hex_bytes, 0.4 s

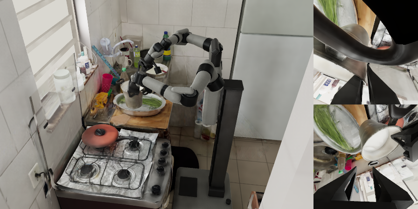R -101 819 1563, -53 85 1, -49 -30 -82, 41. L -159 910 1431, -31 91 27, -1 28 -96, 8. Camera 1203, 0 56 83, 100 0 0

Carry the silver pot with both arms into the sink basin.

8347F689480C7FE7D3892800800800800800800FFF
